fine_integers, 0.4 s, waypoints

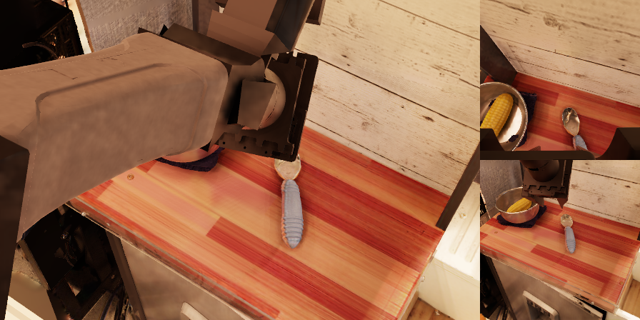R 385 41 87, 62 17 -77, 29 -96 2, 43. Camera 43 -160 608, 49 32 -81, 55 -83 0
38462,4118,8673,-28435,-4386,-10351,4310

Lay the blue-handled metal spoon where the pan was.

34364,-3035,8055,-27405,-8099,-8099,4238
